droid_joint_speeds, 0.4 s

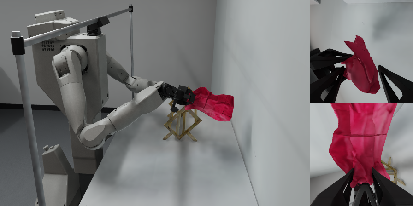R joints -24 -33 19 109 -135 -14 -52, 664 -119 342, 69 59 -42, -26 -33 -91, 46. L joints 37 31 -55 -104 -112 -5 19, 657 -81 326, 78 -62 -3, 58 74 -35, 84. Camera 633 -1752 908, -10 93 -34, 99 11 0

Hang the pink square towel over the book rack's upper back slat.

[0.00, 0.00, 0.00, 0.00, 0.00, 0.00, 0.00, 1.00, 0.00, 0.00, 0.00, 0.01, -0.01, 0.00, -0.02, 0.28]
